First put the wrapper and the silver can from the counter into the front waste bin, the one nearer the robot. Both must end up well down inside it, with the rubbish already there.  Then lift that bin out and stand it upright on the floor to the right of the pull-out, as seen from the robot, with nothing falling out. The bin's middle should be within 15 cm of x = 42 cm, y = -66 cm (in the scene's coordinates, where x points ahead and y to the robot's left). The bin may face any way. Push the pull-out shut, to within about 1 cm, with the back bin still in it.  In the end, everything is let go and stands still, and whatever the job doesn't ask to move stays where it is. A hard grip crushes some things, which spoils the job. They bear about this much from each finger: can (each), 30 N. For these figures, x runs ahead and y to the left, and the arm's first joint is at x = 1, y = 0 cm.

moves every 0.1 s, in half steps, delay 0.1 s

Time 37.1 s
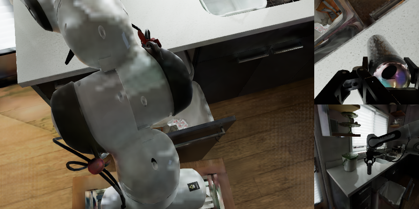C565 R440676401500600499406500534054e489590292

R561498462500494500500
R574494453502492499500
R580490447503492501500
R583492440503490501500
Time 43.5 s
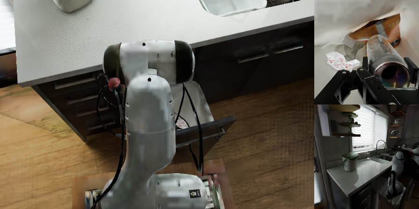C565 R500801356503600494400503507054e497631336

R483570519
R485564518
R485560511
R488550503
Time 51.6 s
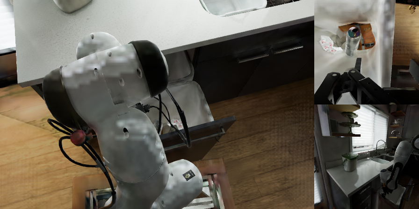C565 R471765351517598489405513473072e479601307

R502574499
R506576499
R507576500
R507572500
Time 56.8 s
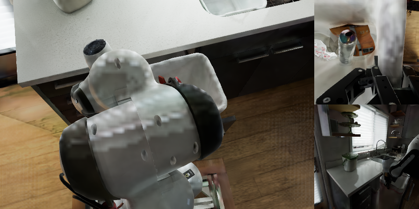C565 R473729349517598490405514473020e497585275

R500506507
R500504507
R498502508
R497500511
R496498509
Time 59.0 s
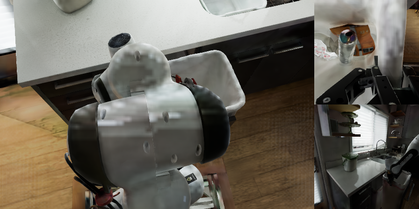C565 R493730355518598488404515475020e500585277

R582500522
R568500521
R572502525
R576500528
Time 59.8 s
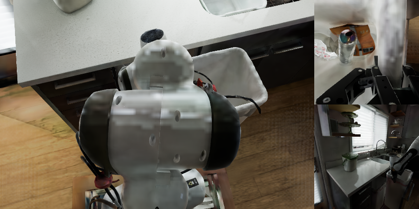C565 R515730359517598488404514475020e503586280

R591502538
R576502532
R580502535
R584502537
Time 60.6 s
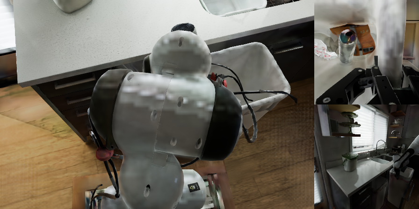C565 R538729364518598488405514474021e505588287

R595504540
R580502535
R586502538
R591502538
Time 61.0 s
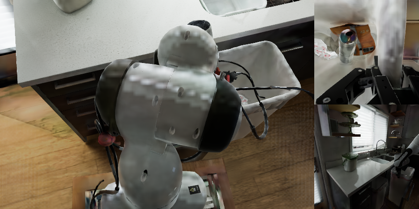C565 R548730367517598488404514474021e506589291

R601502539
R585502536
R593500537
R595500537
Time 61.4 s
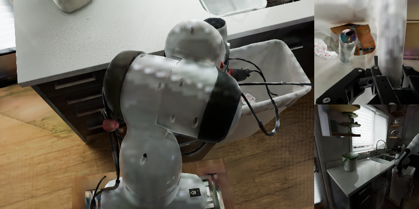C565 R560730370517598488404513474021e508592297

R601498543
R584496542
R588498544
R591502547
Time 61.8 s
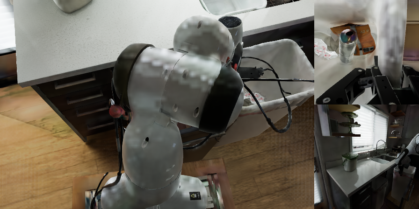C565 R572731372517598487404513474021e510595302

R598506550
R583506544
R584520546
R584530546
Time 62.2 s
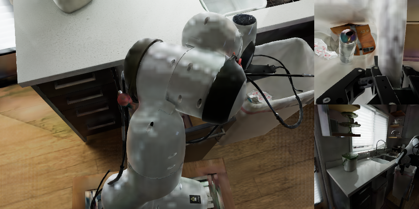C565 R583732375517598487404513475021e514599308

R590540548
R575534542
R572546541505496497490
R567558540505498497490
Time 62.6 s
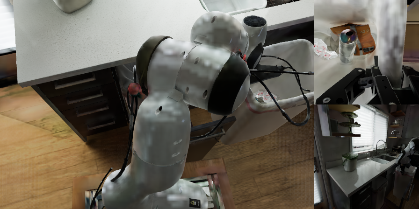C565 R592738377516598486404512474021e518606314

R565570541505496497490
R556560537508496498490
R550570536507496496490
R545576534509496495490
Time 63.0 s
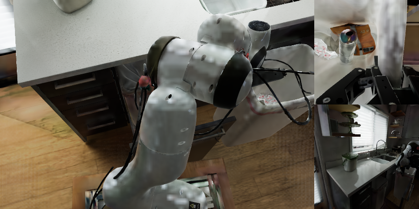C565 R597748379514598484404510474021e523613320

R543586535510496494490
R539570531510496494490
R535576528510496494490
R530580524510496494490
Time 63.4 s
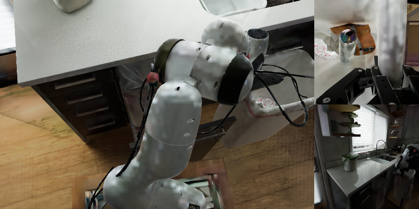C565 R599760380514598484404510474021e527621325

R527588523510496494490
R526572522510496494490
R525578520510498494490
R526582517510498494490
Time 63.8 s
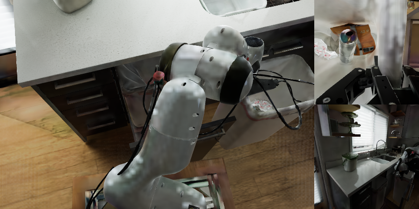C565 R599771381514598484404509474021e530629329

R526590517510498494490
R527574515509498492490
R527580515509498492490
R526584513509498492490
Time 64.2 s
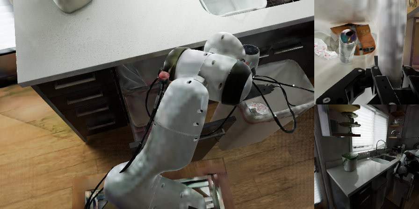C565 R600783381514598485404509473021e532638332

R524592514509500492490
R524576514509500492490
R525582511509502492490
R525586511509502492490
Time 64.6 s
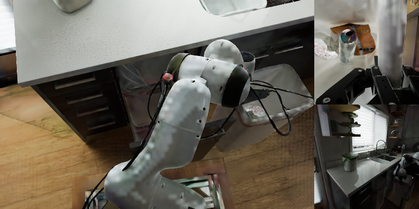C565 R600795381514598485404509472021e534647334

R525590511509502492490
R525578511511502491490
R524574509509502492490
R523564508508504491490
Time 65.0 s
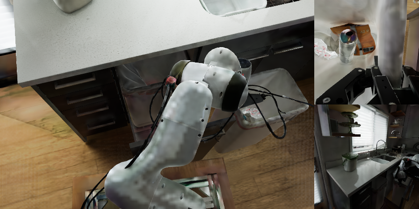C565 R600806382513598486405509472021e536656334

R523556508508504491490
R523548508508504491490
R522542506508502491490
R523536503509502492490
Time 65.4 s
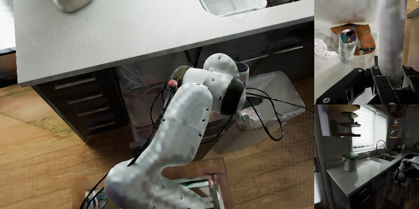C565 R600812382514598485404509472021e537663335

R523532503509502492490
R522528501509504492490
R521528500507502492490
R517532497507502492490
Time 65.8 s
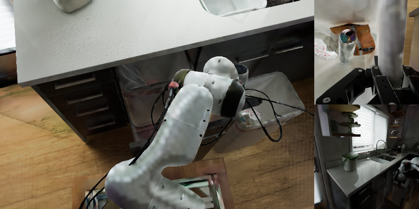C565 R601815383514598487404510472020e538666334

R514530496507502492490
R512526493505502493490
R511522491505502493490
R513520490506502494490
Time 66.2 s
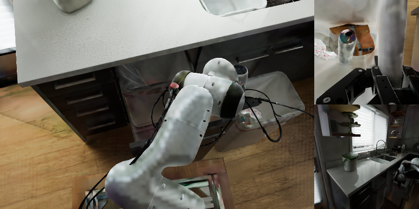C565 R601816384515598487404511473020e538668334

R512520489504502495490
R512518489504502495490
R510518490503500494490
R509512492503500494490
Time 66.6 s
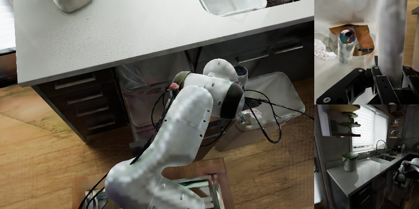C565 R602818383515598488404512474019e538669334

R506506494
hold
hold
hold
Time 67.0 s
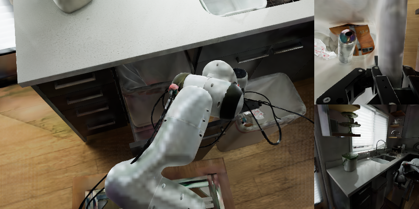C565 R603819383517598489404514474020e538670334

hold
hold
hold
hold
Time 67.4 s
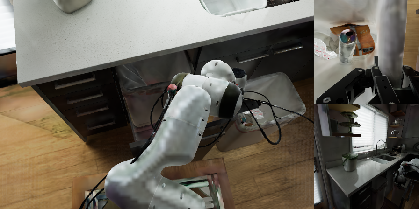C565 R603819383518598489405514474020e537670335

hold
R500498496500500500540
R500498496499500503540
R501498497499500503540
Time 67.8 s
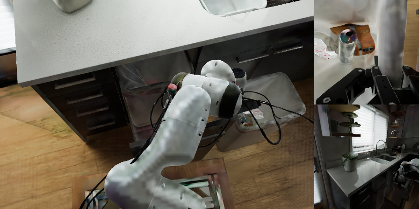C565 R604818384519598491405516474027e537670335

R491504492496500505540
R482508489495500507536
R477512488495500507527
R478514490495500507519
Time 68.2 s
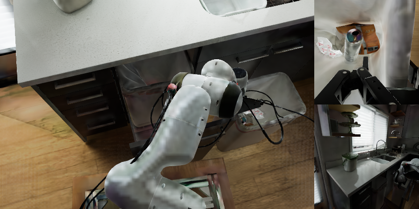C565 R605817384520598491405517474061e537669335

R480510493497500506510
R487506498
R496504500
hold
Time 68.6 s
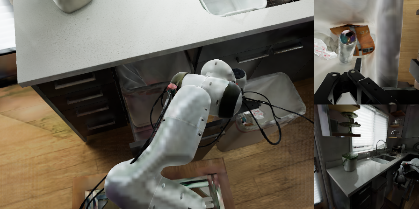C565 R602819383518598489405514474071e537669335

hold
R505500501
R504498502
R502498503
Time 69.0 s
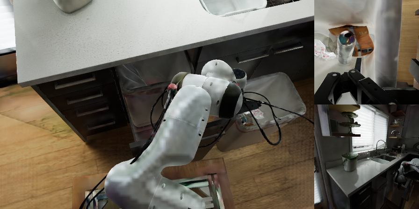C565 R602819382517598489404514474071e537669335

R502498503
R496460505
R491420505
R484376505
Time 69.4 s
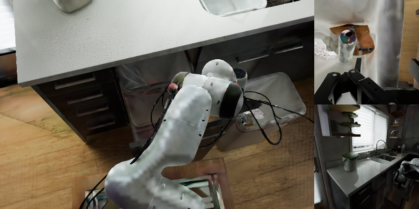C565 R603816384518598490405514474071e537665334

R476344498
R464326486
R460320475495502503500
R460322458494502506500
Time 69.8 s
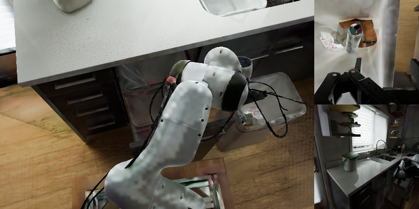C565 R602794388517598491405514473071e535649333

R464324445495502507500
R468330433496502509500
R469332423497502511500
R472338415499502514500
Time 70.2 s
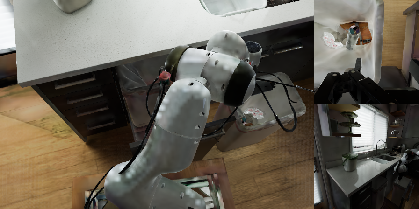C565 R599770383512599490404509473071e532627326

R471340410500502516500
R475344408501502518500
R475344408502502520500
R474346411502502520500
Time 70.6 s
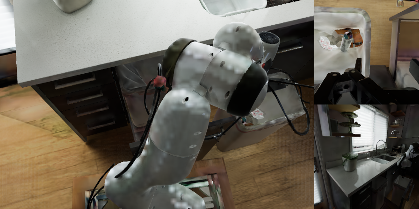C565 R597747372503599489404500473071e529610313

R473348414504502519500
R466356413504504519500
R460362407504504519500
R452394408503504517460
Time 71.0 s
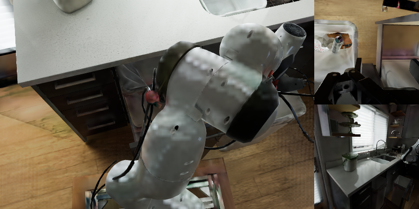C565 R594725360493599489404490473071e525597298

R445422412504504514460
R442448416504504511460
R452470437502504508460
R451486438501504506460
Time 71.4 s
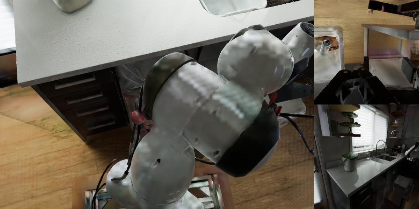C565 R587714348485598489405483473042e519590286

R447494436501504506460
R440500428501504506467
R452500440502504503476
R451500438504504502485
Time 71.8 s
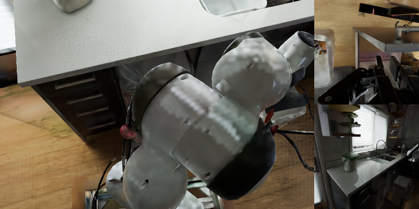C565 R578714339481597487406479474006e515587278

R447502436504504502494
R441506430505504504500
R453506442504506502500
R451506443504506502500
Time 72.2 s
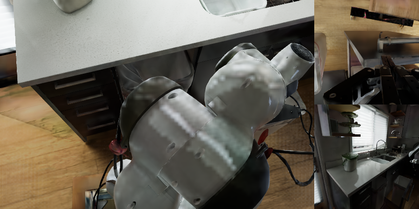C565 R570715329478597486407475474000e511585271

R450506441505506501500
R446508439504506502500
R454504448505506501500
R460502454504506500500
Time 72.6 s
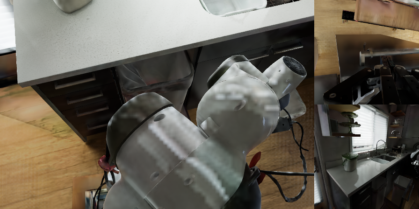C565 R562717320475596485408472473000e507584264

R466502462506508499500
R471502466506508499500
R477502472506508499500
R483500478506508499500
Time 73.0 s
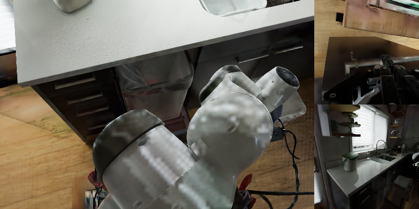C565 R556718314473595485409470473000e504584258

R487500485506508499500
R490498487505508497500
R492498491505508497500
R494498490503508498500
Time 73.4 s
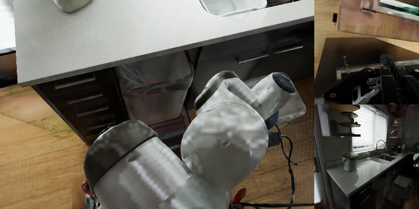C565 R553718311473595485409469473000e502584254

R494498490503510498500
R496498493503510498500
R501498497503510498500
R504496502505510497500
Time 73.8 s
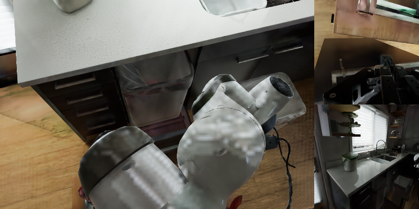C565 R551718309472595485409469473000e501584253

R506496503505510497500
R507496505505510497500
R507496505503510498500
R507496505503508498500
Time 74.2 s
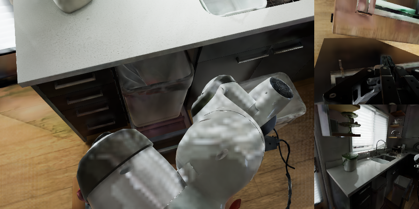C565 R552718309472595486409469474000e500584252

R504498507502506496500
R502500508
R500502507
R500504507
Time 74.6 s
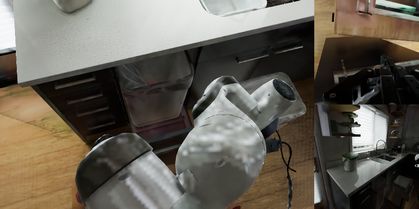C565 R552717309473595488407470476000e500584250

R500504504
R501504502
hold
hold
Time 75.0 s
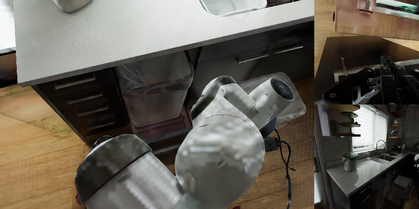C565 R552718310473596488407471476000e500584250

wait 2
R491528501
R481558499
R477566500
R472580500
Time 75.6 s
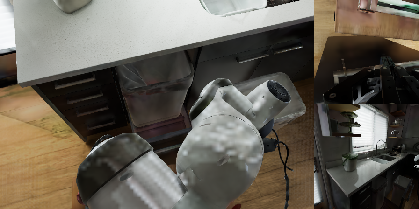C565 R550723309475596488407472475000e501584252

R470586504
R471582505
R469588506
R469592511
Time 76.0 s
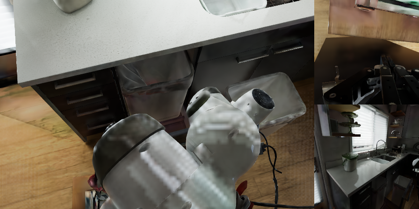C565 R546734310475596488407473476000e506584260

R475574510
R484554516503498505500
R491532524505498504500
R493516532506498503500
